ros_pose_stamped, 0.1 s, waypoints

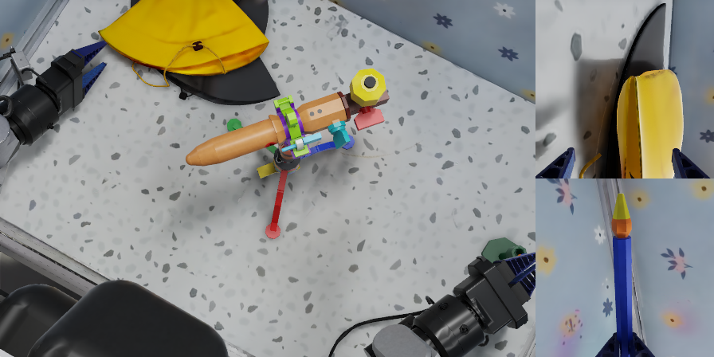R 473 -446 209, 89 -43 -13, 45 89 13, 8. L 454 412 50, 92 -9 -39, 39 -3 92, 63. Camera 191 -101 1317, 16 9 -98, 48 -87 0
right_pose: {position: {x: 0.4732, y: -0.4456, z: 0.2093}, orientation: {x: 0.215, y: 0.720, z: -0.105, w: 0.652}}
right_gripper: {position: 0.0083}
left_pose: {position: {x: 0.4536, y: 0.4117, z: 0.0504}, orientation: {x: 0.615, y: 0.562, z: 0.372, w: 0.409}}
left_gripper: {position: 0.0629}

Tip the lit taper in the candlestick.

right_pose: {position: {x: 0.4760, y: -0.4461, z: 0.2031}, orientation: {x: 0.176, y: 0.712, z: -0.110, w: 0.670}}
right_gripper: {position: 0.0000}
left_pose: {position: {x: 0.4531, y: 0.4107, z: 0.0513}, orientation: {x: 0.616, y: 0.561, z: 0.372, w: 0.409}}
left_gripper: {position: 0.0618}
